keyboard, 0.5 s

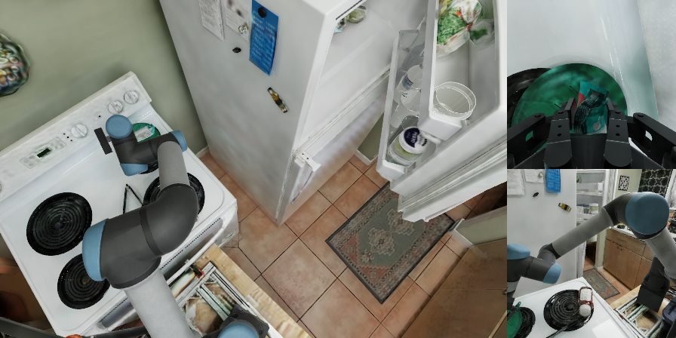R -524 1014 563, -36 88 30, -39 -44 81, 32. Camera 1099, 0 92 40, 100 0 0

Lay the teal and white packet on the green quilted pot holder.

> d2 f4 x32
